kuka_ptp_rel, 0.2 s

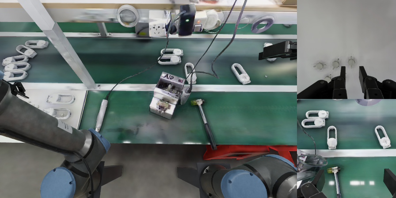R joints -71 -53 -111 -77 82 15, 369 -367 438, 50 1 -87, 1 -100 0, 88. L joints -30 -110 -110 -49 90 -25, 391 714 54, 1 1 -100, 99 -11 1, 23. Camera 77 5 762, 42 1 -91, 1 -100 0

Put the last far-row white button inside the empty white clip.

R: GRIP(87.6)
L: PTP_REL {A1 0.15, A2 -0.28, A3 0.50, A4 -0.55, A5 -0.28, A6 0.28}
L: GRIP(22.2)
